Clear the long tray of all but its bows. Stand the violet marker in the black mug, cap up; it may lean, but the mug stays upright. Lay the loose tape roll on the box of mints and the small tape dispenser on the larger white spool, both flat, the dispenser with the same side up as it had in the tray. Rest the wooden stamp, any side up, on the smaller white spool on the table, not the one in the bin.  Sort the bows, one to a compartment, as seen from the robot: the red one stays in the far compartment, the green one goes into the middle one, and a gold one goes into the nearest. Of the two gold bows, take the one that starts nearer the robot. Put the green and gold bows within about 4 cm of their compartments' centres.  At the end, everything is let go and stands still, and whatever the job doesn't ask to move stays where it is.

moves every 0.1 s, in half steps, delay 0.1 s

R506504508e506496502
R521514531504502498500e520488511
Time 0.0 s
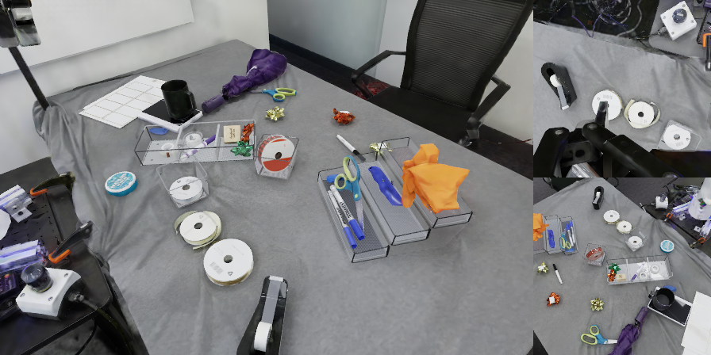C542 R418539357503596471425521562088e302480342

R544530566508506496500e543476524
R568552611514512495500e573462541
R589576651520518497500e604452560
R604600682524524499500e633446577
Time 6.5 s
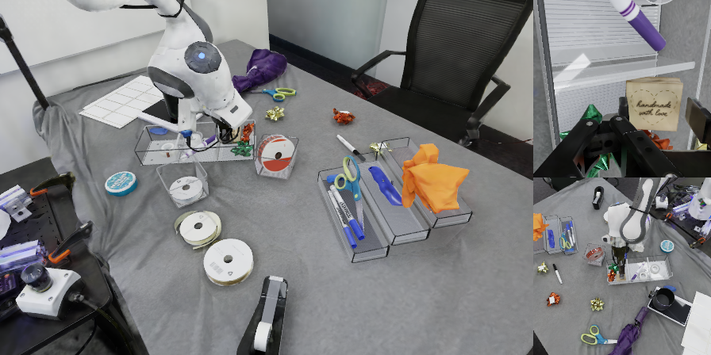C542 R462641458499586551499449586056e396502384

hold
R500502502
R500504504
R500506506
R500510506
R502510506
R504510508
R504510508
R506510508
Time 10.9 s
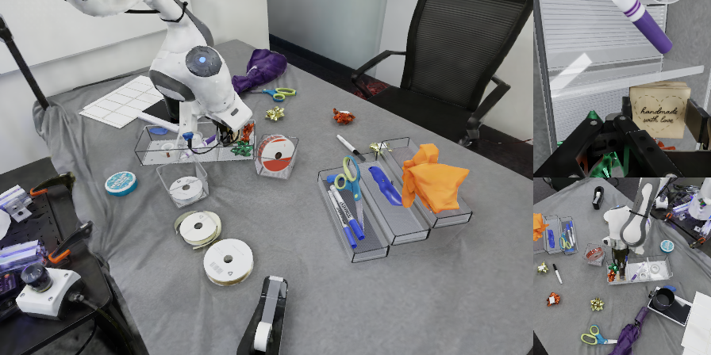C542 R462643459500586551499449586051e396503386

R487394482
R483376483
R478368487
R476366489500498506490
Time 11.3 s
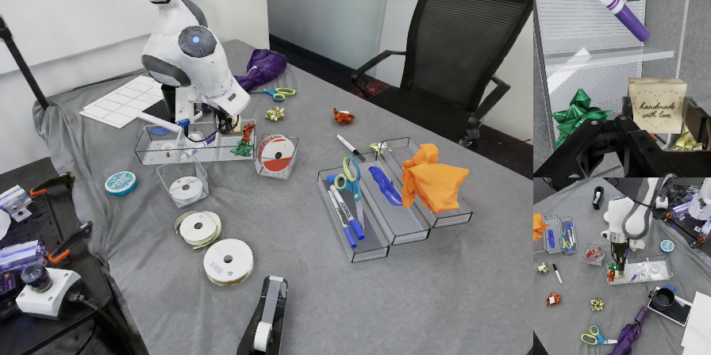C542 R463631458502586551499449586045e391496384

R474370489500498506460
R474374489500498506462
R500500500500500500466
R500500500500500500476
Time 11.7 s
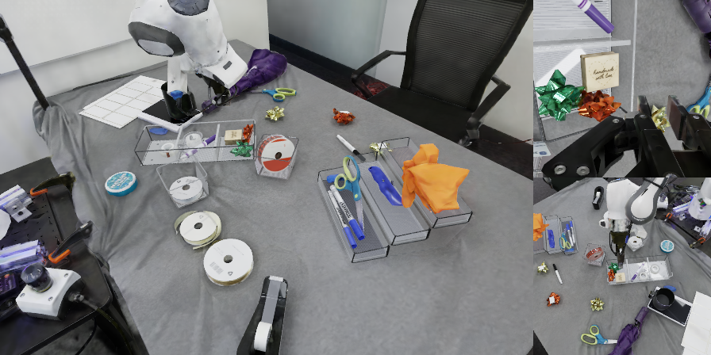C542 R463613458503586552499448586018e381487382

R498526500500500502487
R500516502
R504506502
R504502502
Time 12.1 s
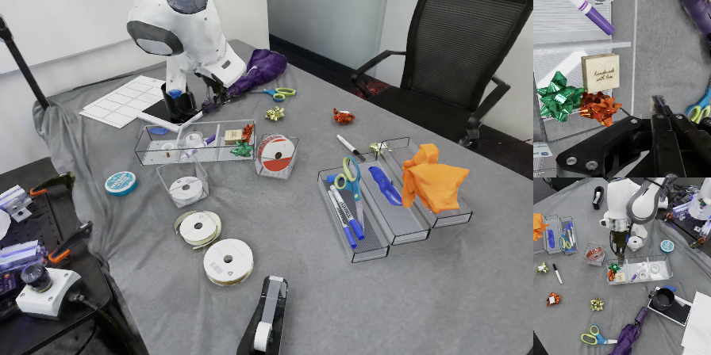C542 R463614458502586551499449586000e381487382

R504502502
R504504506500494498500e506506502
R501508516496476492500e510510508
R497514528491452484500e515518519
R493524540485424477500e521526531
R488534546479400473500e526536543
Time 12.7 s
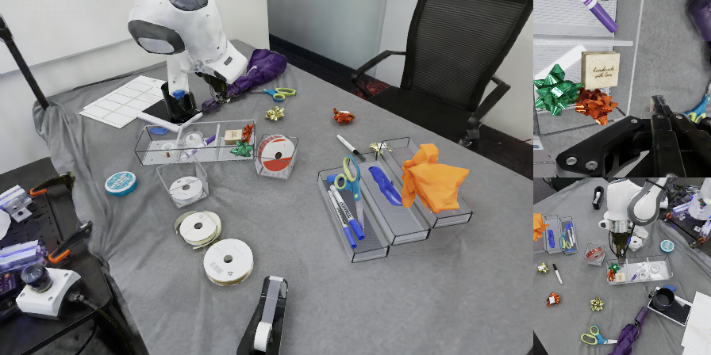C542 R462615459501587549486452586000e381488384

R488542542471382473500e530544553
R495550530465370471500e530550561
R501554514461364473500e528554567
R512554500457366474500e524554569
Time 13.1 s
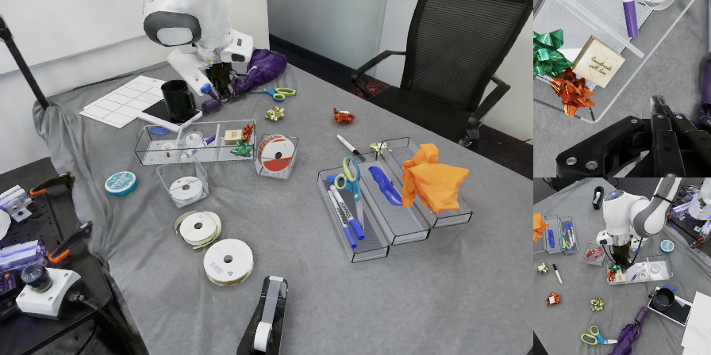C542 R459619465492594533433471568000e383492391

R520548487455376478500e518554567
R529538479457390482500e514550561
R531528477460410489500e510544550
R529518479470436493500e511534536
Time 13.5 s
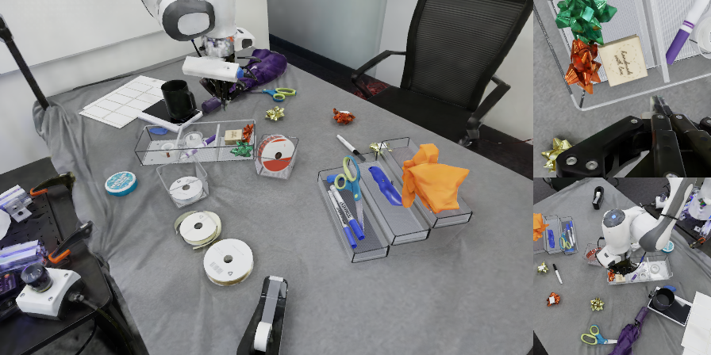C542 R460626464493600507403492521000e384497399

R523510483480462497500e509524520
R516506487488480502500
R510504486492490504500
R508502488492494504500
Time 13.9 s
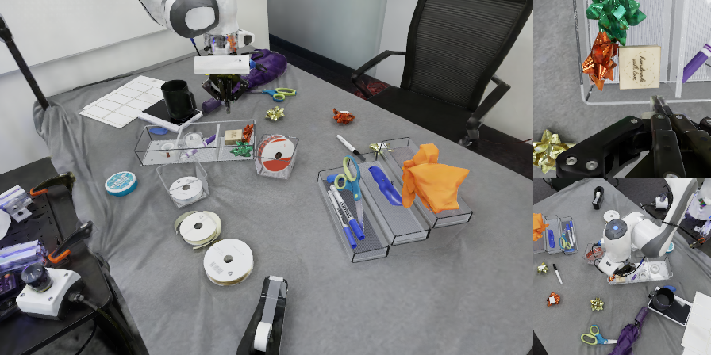C542 R463627463496600497400496502000e384500403

R506502488494496504500
R504502490494496502500
R504504492
R504504494
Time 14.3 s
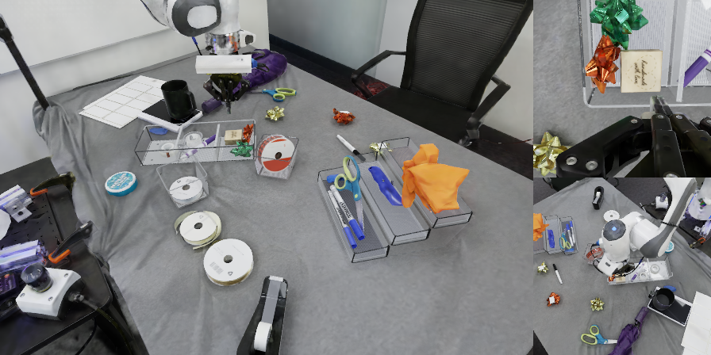C542 R463627462495600495400495500000e385500403

R502502498
hold
hold
hold
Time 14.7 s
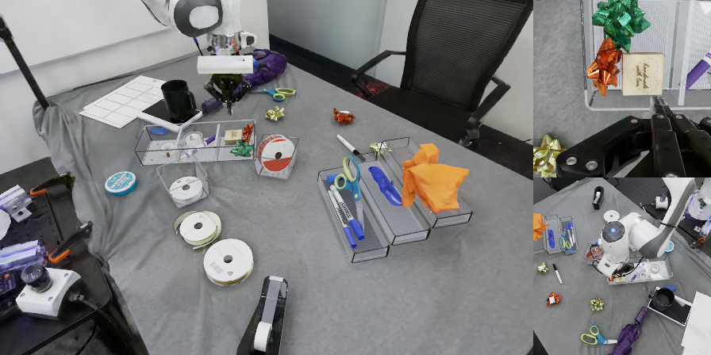C542 R464627462495600494400495499000e385501403

hold
hold
R504512500500500500540
R510524502500500500540
R512536502500500500540
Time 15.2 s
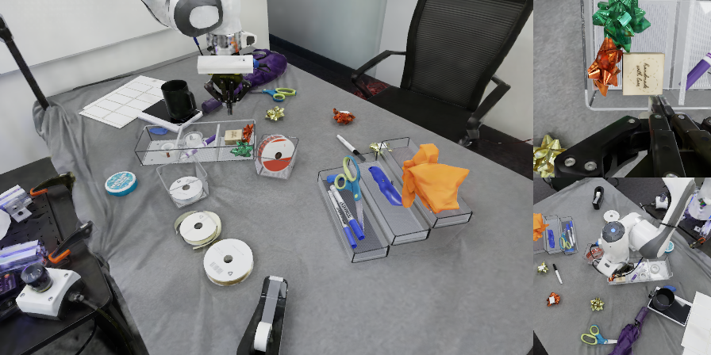C542 R464628462495600494400495499008e386502404

R514546505500500500530
R514550507502500500521
R514550507502500498511
R514546508
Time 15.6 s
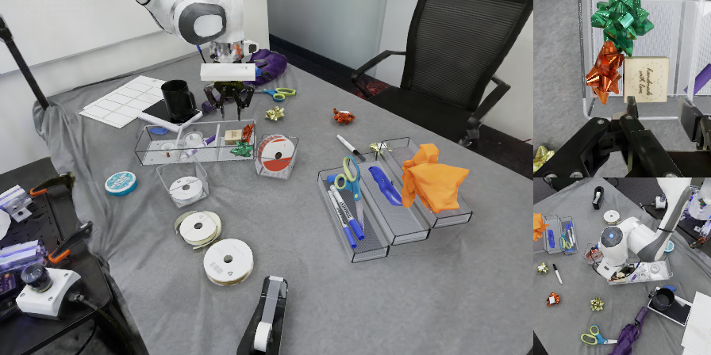C542 R464633461493600493400493499043e388505405

R514542510
R512530510
R512524508
R510522508504500496500
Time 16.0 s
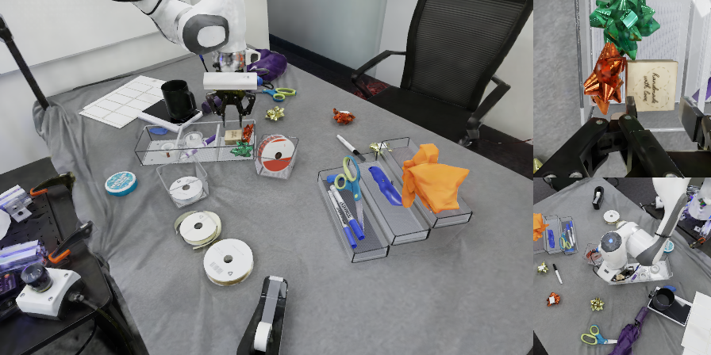C542 R464639461493599492400493499044e389508406

R510518508504500496500
R510516508504500496500
R510516508504500496500
R506514506504500496500
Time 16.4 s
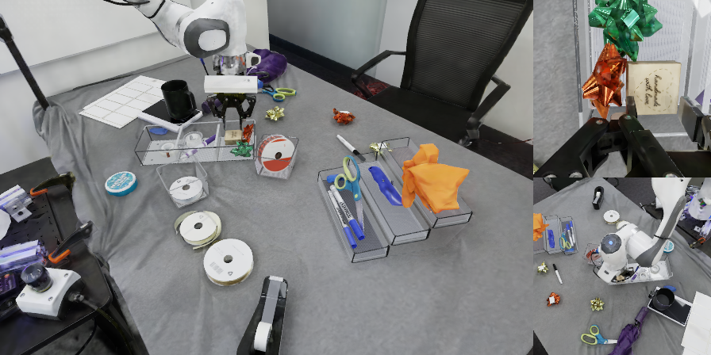C542 R464641461492599492400492499044e390509407

R500512502504500496500
R500510504504500494500
R502508504506500494500
R500506504504500494500
